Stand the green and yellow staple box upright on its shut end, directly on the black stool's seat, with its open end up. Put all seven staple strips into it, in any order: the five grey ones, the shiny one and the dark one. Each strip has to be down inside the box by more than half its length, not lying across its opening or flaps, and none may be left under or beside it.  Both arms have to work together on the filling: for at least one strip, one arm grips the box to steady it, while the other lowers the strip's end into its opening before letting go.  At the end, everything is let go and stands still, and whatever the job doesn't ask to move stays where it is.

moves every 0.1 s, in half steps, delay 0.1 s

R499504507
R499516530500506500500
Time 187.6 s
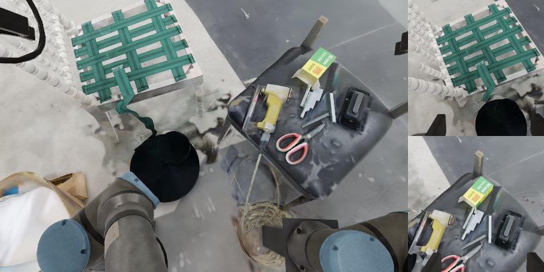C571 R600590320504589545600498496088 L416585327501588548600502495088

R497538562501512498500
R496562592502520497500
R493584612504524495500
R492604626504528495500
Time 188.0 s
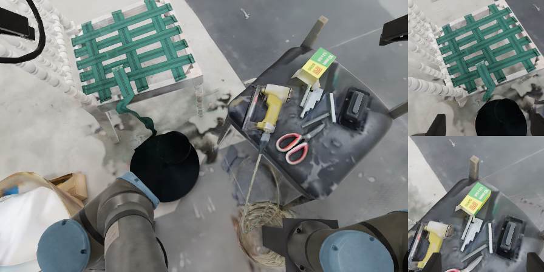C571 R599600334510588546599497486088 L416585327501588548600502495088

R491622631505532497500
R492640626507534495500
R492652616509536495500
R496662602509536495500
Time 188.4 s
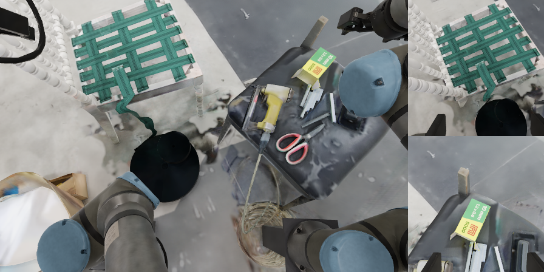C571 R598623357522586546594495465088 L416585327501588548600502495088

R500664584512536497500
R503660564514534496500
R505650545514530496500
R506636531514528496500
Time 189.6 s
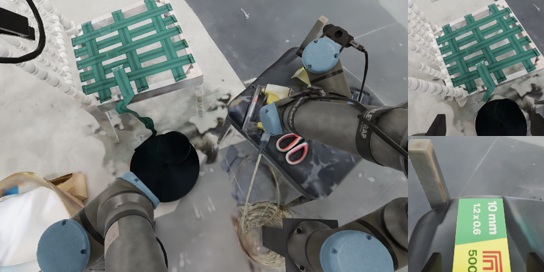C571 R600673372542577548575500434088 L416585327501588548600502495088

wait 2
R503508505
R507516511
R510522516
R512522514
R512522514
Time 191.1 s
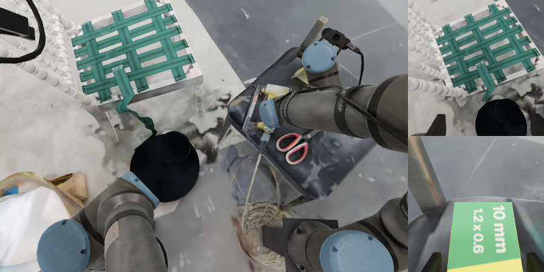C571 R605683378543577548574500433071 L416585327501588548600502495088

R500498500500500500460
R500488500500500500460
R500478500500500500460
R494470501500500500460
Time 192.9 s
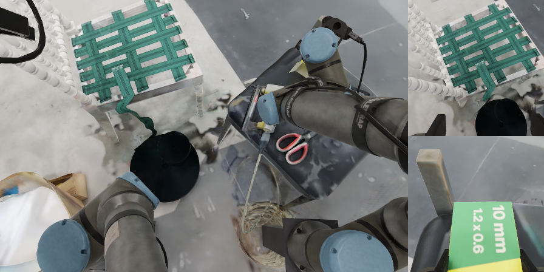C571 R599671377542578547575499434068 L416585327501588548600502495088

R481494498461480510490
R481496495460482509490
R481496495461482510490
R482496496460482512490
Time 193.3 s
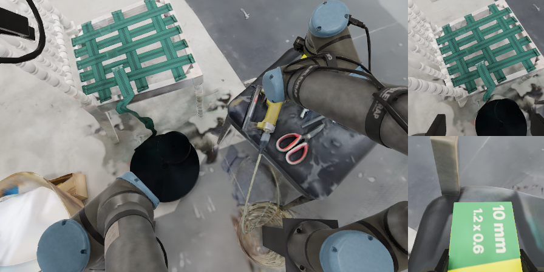C571 R595670377532590530583489445068 L416585327501588548600502495088

R482498496460482512490
R482500496459482510490
R482500496460482509490
R485500496460480509490
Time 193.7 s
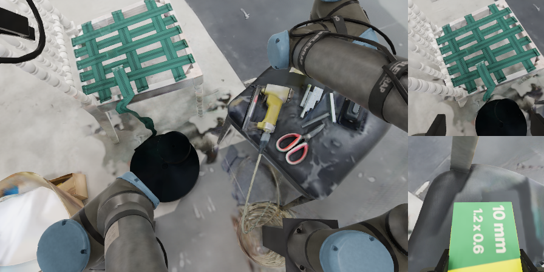C571 R592670376524597509589482458068 L416585327501588548600502495088

R485502496459480510490
R485502496460482512490
R485502496460482512490
R487502494460482512490
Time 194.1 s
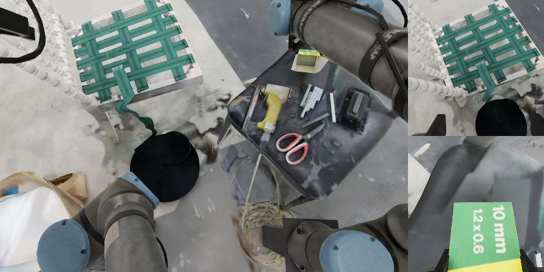C571 R589669375517598487595480474068 L416585327501588548600502495088

R488504496459480510490
R488504496459482510490
R491504495460482509490
R491504495460482509490
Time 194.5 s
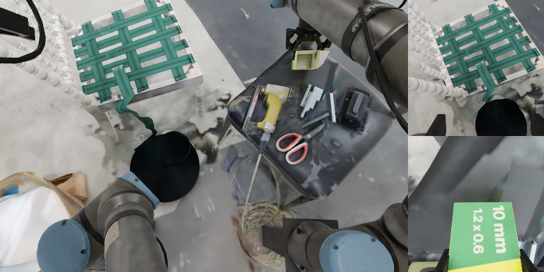C571 R587669375514592464598482491068 L416585327501588548600502495088

R491504495460482512490
R490504497460482512490
R490506497460482512490
R490506497460480509490
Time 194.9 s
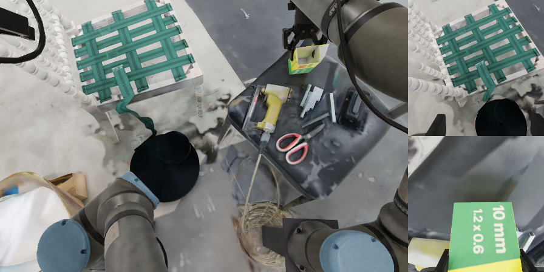C571 R585670374513582444599488506068 L416585327501588548600502495088

R484508495459482510490
R478508495461482510490
R477516497471488508490
R477522497481490505490
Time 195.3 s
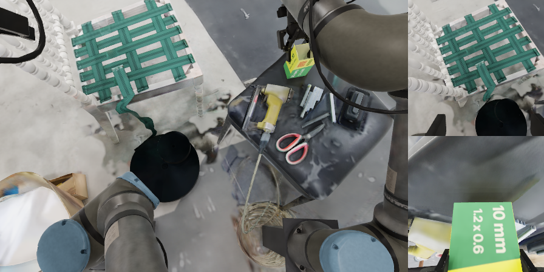C571 R582671373516567428598497519068 L416585327501588548600502495088

R484528498488496503490
R488528498493496502490
R496526499
R497522498
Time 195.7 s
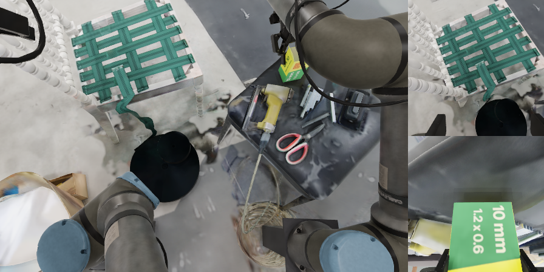C571 R579675373517564425598499522068 L416585327501588548600502495088

R500514497499500502520
R501508498499500502520
R500504500500500500520
R501504498498500499515
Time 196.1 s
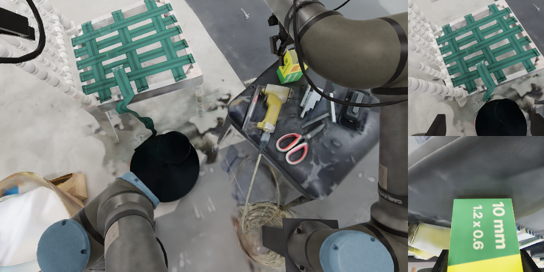C571 R579676373517564425598500522086 L416585327501588548600502495088

R499498507
R496490515
R495484522
R497484520
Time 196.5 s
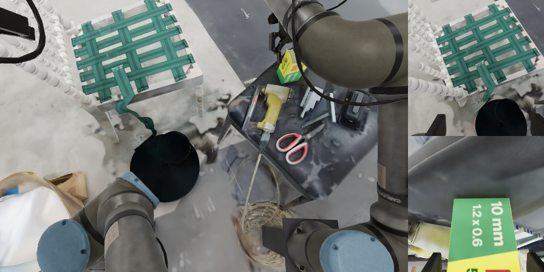C571 R579674375517564425598499522087 L416585327501588548600502495088

R497484520503502500500
R495486522504504501500
R498486522513512500500
R501486524519520502500
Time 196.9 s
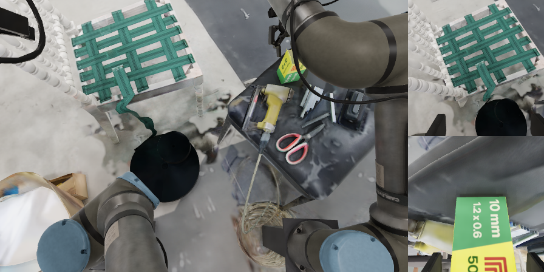C571 R578671379515566426598499519087 L416585327501588548600502495088

R503486522524524501500
R503482525527526501500
R501482524527526501460
R503482525527526501460
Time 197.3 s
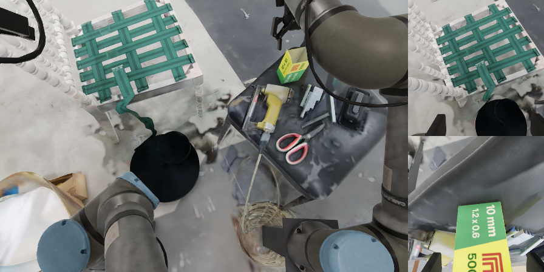C571 R578669384504577436600498503087 L416585327501588548600502495088

R502488514517516501460
R502494507508508499468
R501498498500500500484
R502498501500500500491
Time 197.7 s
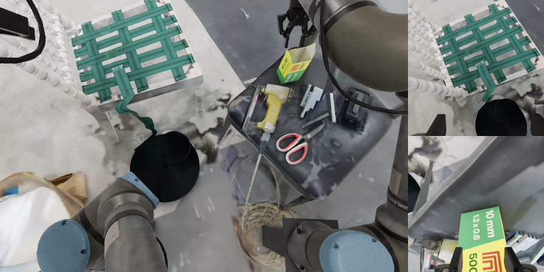C571 R578668385499582442600498496039 L416585327501588548600502495088

hold
hold
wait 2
R528492500500506500500
R599470497499522502500
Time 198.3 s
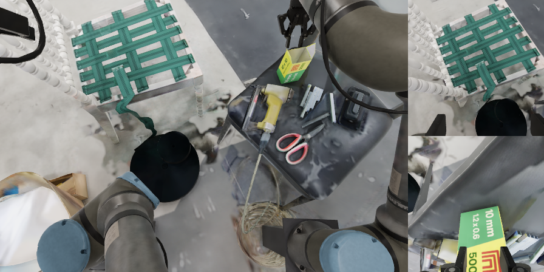C571 R579667386499582442600498496038 L416585327501588548600502495088

R685442489496542502500
R739420472495556503500
R727424458495554503500
R662448460496538505500
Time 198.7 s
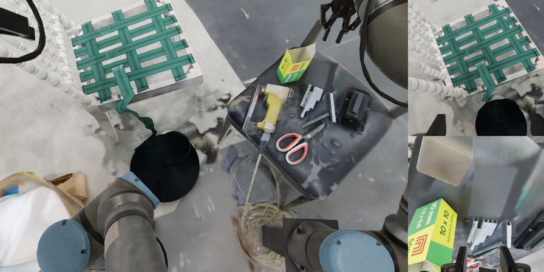C571 R617655381480580443594499467038 L416585327501588548600502495088

R576476478498518503500
R519494492
hold
hold
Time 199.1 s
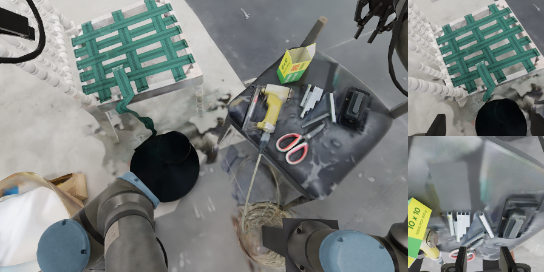C571 R626652379475579444591500459038 L416585327501588548600502495088

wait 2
R494508498
R481532492
R461564482496502502500
R445590467495504503500
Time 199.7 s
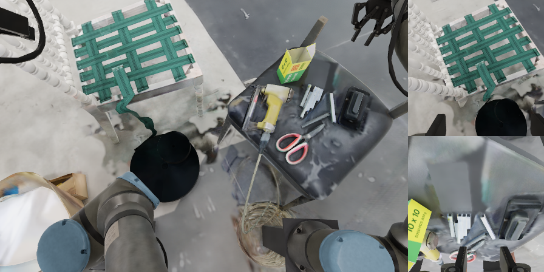C571 R623658377475578443591500459038 L416585327501588548600502495088

R436604452492504504500
R433606439492504504500
R438596436492504504500
R449578442495504503500
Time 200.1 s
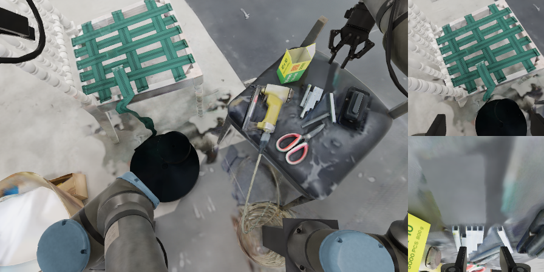C571 R612677367471574440590500456038 L416585327501588548600502495088

R467548458
R484520482
R495502496
hold
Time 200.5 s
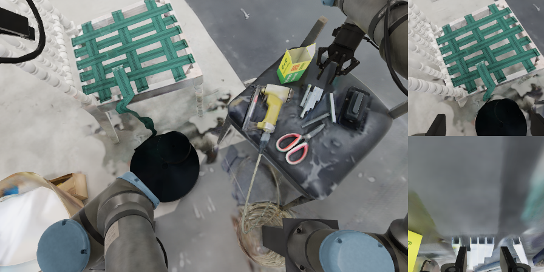C571 R608684362470573439590500456038 L416585327501588548600502495088

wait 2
L499500504
L501500518503504500500
L502500540506508499500
L505500565508512499500
L509502586510514497500
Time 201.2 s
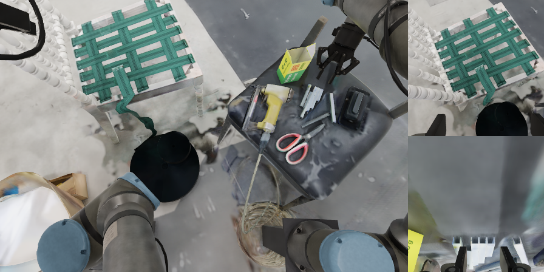C571 R607683362470574440590500456038 L416585333503586550600502491088

L516504605512518497500
L528508622514522496500
L543516636517526495500
L560524647518528494500
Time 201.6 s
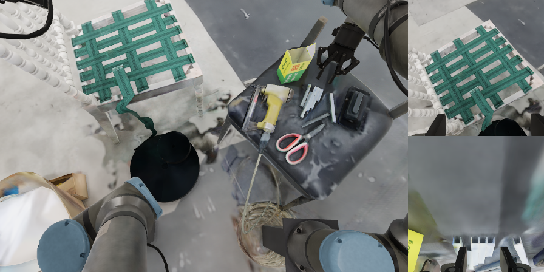C571 R607683362470574440590500456038 L421587354512582556598500479088

L580534653519530492500
L602544655519532492500
L626556651519534489500
L647568642520536488500
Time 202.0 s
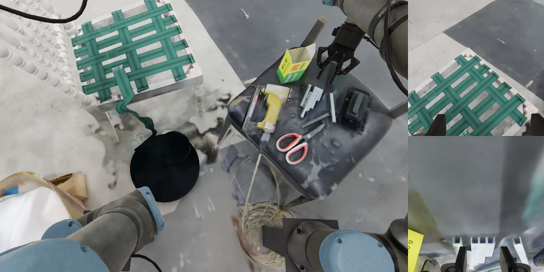C571 R607683362470574440590500456038 L438594382528574562592500460088

L670578630518538486500
L691588610518540486500
L707598587517542485500
L719610561517542485500
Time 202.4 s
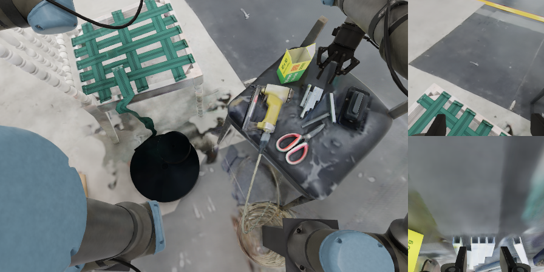C571 R607683362470574440590500456038 L471610403549563560579498438088

L726616534515542484500
L728620505515540484500
L724622478512540484500
L717622455512538484500
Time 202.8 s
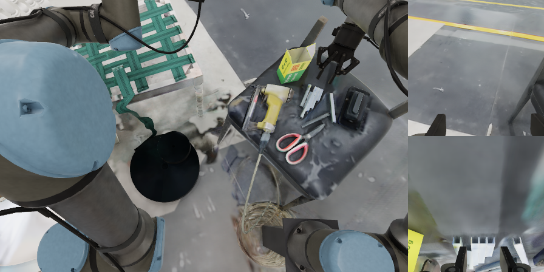C571 R607683362470574440590500456038 L512631406569551551560498420088

L704622432510538485500
L687618416508536486500
L665610404507534488500
L646602399506530489500
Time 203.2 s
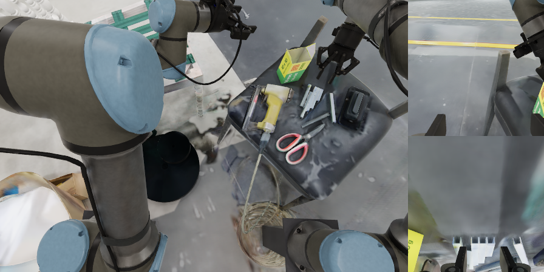C571 R607683362470574440590500456038 L547652392583542536540499408088

L622590400506526489500
L600576409505524491500
L576562423503520492500
L556546439502514494500
